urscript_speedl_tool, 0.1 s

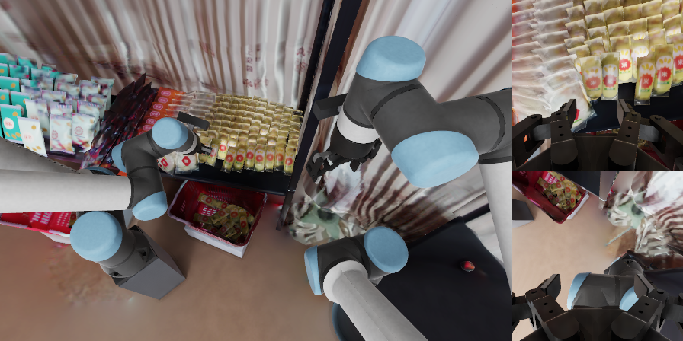R 185 521 294, 1 100 -3, 94 0 33, 85. L -184 796 542, 5 89 45, 94 10 -32, 49. Camera 1397, 2 87 50, 100 -2 0

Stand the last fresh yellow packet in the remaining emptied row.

speedl(in_tool([0.000, 0.000, 0.000, 0.00, 0.00, 0.00]), a=5) # right
rq_move(0) # right
speedl(in_tool([-0.152, 0.116, 0.134, -0.10, -0.46, 0.87]), a=5) # left
rq_move(110) # left
